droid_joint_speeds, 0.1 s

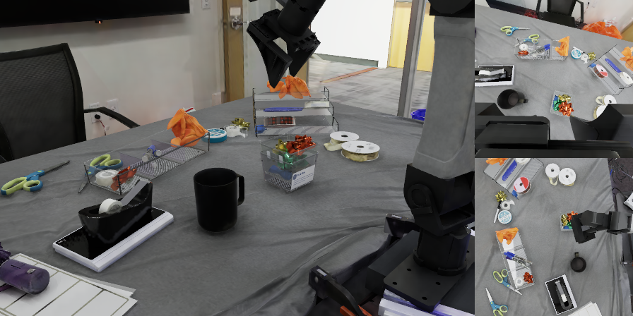R joints -14 90 89 -52 -9 -23, 369 -85 267, 60 0 -80, 16 -98 12, 71. Camera -168 542 440, 68 -62 -39, -68 -73 -2

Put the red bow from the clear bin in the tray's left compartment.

[-0.16, 0.77, 0.60, -0.50, 0.20, -0.83, 0.07]
